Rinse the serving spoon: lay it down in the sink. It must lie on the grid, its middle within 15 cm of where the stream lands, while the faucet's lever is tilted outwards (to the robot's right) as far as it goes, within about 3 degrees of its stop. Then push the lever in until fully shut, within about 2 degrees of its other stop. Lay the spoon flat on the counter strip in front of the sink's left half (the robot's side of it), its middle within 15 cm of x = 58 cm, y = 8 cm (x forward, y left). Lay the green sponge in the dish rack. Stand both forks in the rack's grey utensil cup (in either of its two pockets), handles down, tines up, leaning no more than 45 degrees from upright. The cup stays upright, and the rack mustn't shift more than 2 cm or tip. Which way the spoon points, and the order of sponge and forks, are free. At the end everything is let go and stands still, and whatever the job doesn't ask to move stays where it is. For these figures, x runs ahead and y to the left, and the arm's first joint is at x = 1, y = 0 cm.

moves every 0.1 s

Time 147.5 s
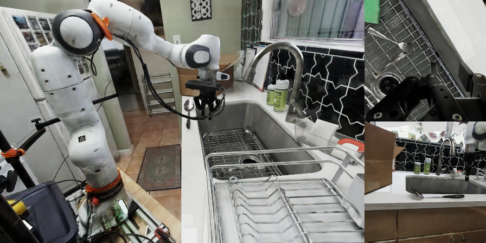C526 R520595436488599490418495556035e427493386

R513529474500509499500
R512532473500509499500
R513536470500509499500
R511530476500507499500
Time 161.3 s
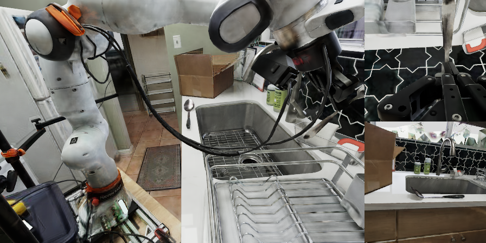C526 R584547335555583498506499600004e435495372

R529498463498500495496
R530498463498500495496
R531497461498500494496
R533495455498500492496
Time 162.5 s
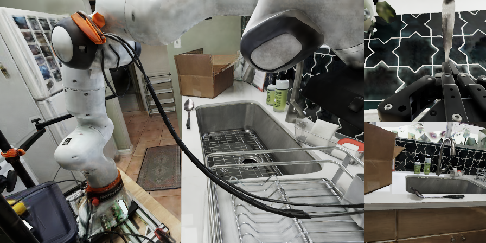C526 R599543303573568497506499600004e451503367

R524512464498500491496
R517523472498500493496
R513532481498500494496
R510535487499500494496
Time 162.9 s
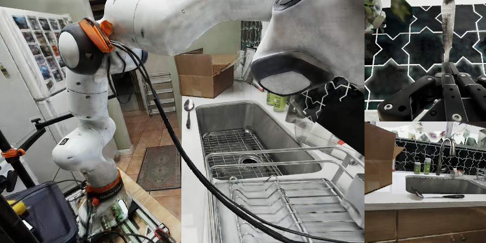C526 R602549295578563496505499600004e456506364

R503543490499500497496
R498547493
R494548496
R493548498
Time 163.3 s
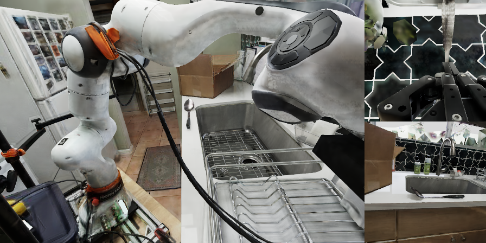C526 R602562293579561496505500600004e457507363

R493544499
R493541499
R494534498
R495529498
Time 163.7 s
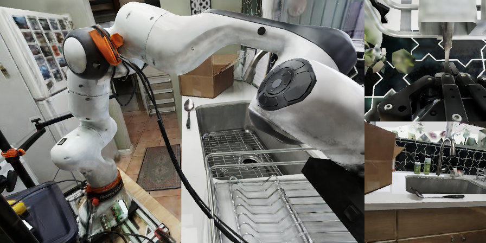C526 R599573294579561496505500600004e458508362

R498519497
R500512497
R501507498500500499536
R502506498500500499536
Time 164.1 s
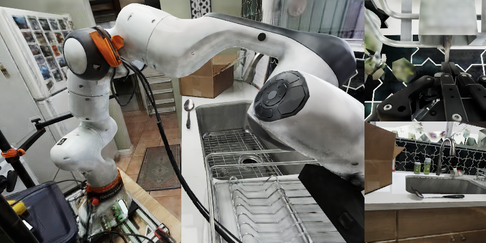C526 R599575294579561496505500600010e458508362

R502506498500500499534
R501506497500501500525
R501505497500501500516
R501503499500500500507
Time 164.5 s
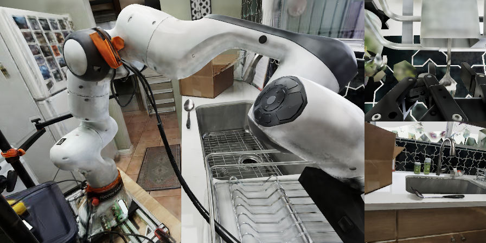C526 R599576293579561496505500600040e458508361

R501501500
hold
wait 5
R494491500
R486484500
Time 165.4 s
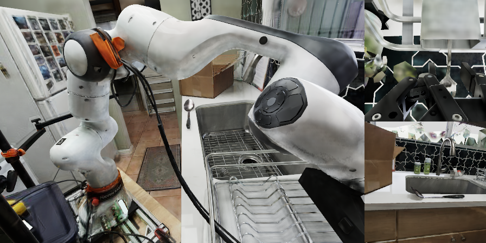C526 R599576293579561496505500600039e458508361

R476473502
R466464505500500501500
R460458515501499506500
R458455525502499511500
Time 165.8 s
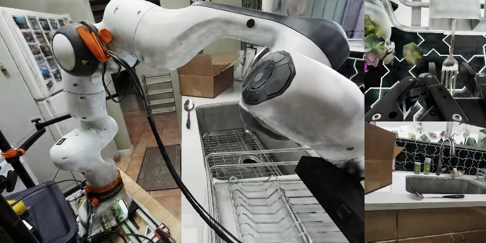C526 R594565291579561494506503600039e452504363

R459454534504499515500
R460455538504500516500
R467473530504501513500
R474490519504502509500
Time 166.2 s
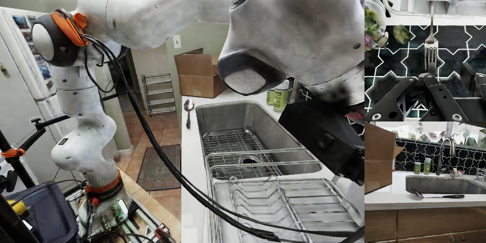C526 R587550300573569496504502600039e443498366

R480505510503502506500
R484513504503502505500
R487513503502502505500
R488509504502501504500
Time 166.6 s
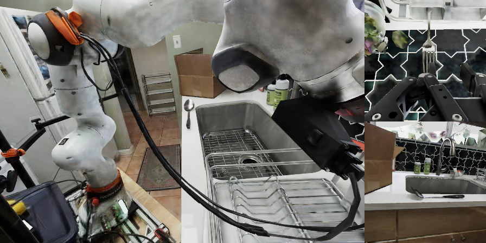C526 R585551300571571496505501600039e440497367

R491505505501501503500
R493501505
R495499503
R497498502
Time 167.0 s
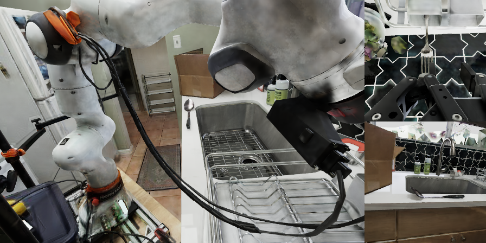C526 R583552302569572496506500600039e439497367

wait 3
R502501499
R502501499
R502501499
R502501499
R502501499
R502501499
R502501499
R497504513498495501500
R493508527496489503500
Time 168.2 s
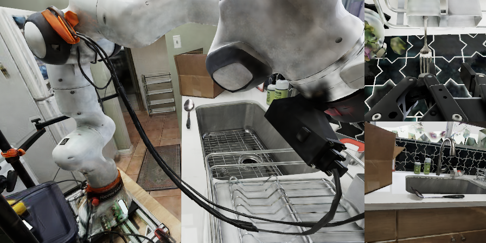C526 R582553303569573497504501600039e438496367

R491509532496488503500
R486509539495485503500
R482508543494484502500
R478509546494482502500
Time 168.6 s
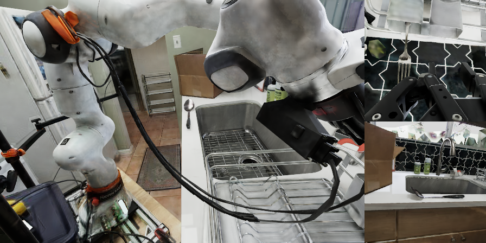C526 R581557313566575502491506599039e436496369

R476510548494481503500
R475511549493481503500
R476511548493481503500
R481507535495486502500
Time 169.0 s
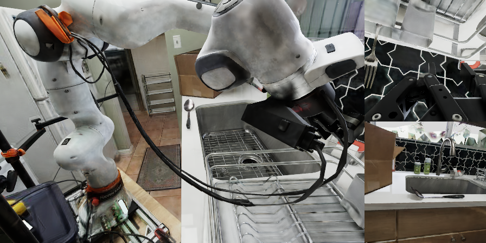C526 R576561327562578509473511596039e430494370

R481508535495486501500
R480510536495485502500
R479513541494483502500
R483509532495487501500
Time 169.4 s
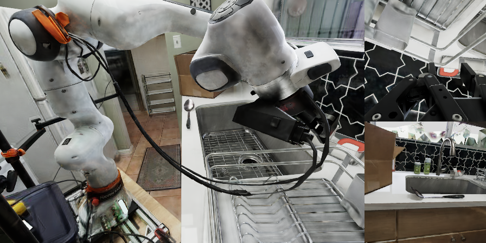C526 R573565337558580513460514591039e427493372

R483509533495487501500
R482511535495486502500
R480513540494484502500
R483510532495487501500
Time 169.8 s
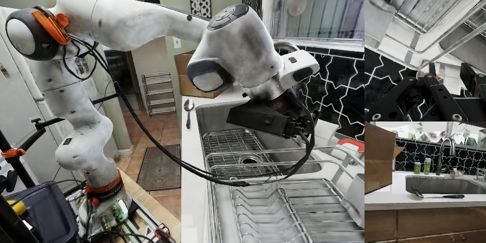C526 R569570348554583517448517584039e424492373

R483511533495486501500
R482512533495485501500
R481515538494484502500
R484511531495487501500
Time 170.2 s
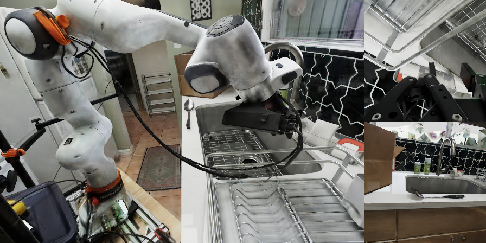C526 R565575358549585520437519575039e422492374

R484512532495487501500
R484514533495486501500
R482517536494484501500
R485513529495487501500
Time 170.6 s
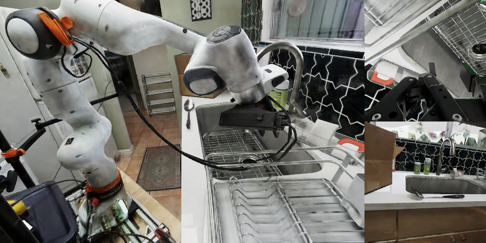C526 R562580367544587521428520567039e421492374

R486514529495486501500
R486516530495485501500
R485519533494483501500
R484522535493482502500
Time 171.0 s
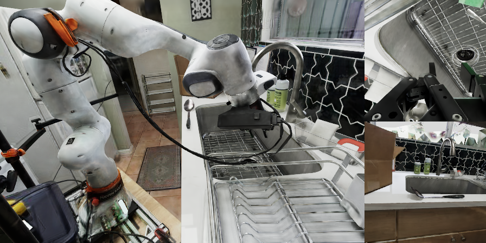C526 R558587378538590523418521553039e421492375

R485524536493481502500
R487523532494482502500
R489526530493481503500
R490529529493480503500
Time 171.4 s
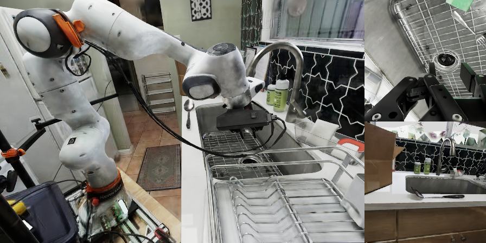C526 R553595389530592523409521535039e423492377

R493527524493482503500
R494529525493481503500
R493531525493480503500
R495526521494483503500
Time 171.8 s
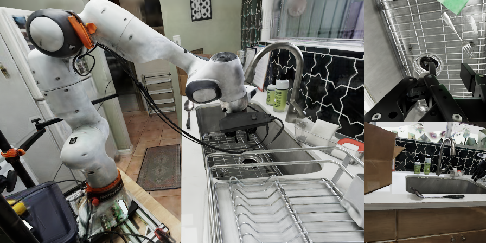C526 R549604397523595521403519516039e427493379

R495529521494481503500
R495532522493479503500
R498525517495483503500
R499528518494481503500
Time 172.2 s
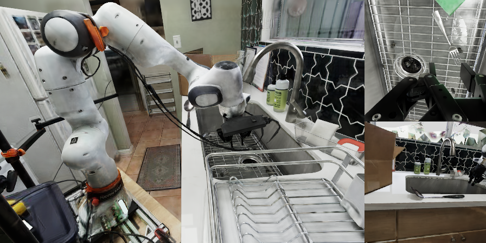C526 R546613403515597518401516497039e432494381

R500531519493479504500
R503523514495483503500
R503528517494482503500
R503531518494480504500
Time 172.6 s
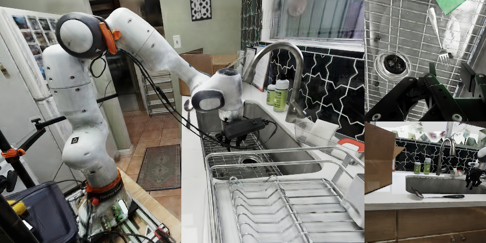C526 R543621408509599514403511478039e438496383

R504525515495483503500
R504530517495483503500
R504532517495482503500
R504530516495483503500
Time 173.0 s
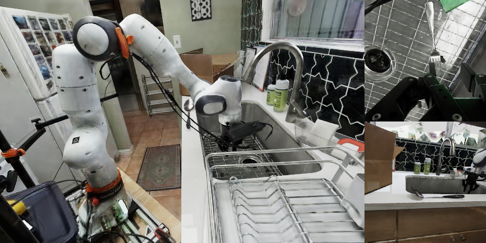C526 R541630412503600508408506461039e444499386

R505530514496486503500
R507527512497489502500
R509523509498491501500
R510519508499493500500
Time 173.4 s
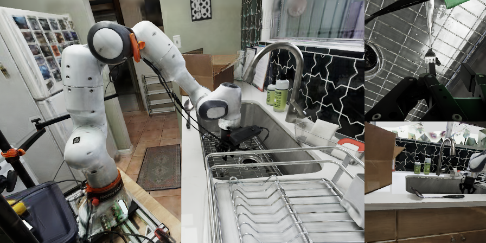C526 R539638415498600504412500452039e449502389

R510516507500494499500
R510513506500495499500
R510511506500495499500
R510510506500496498500
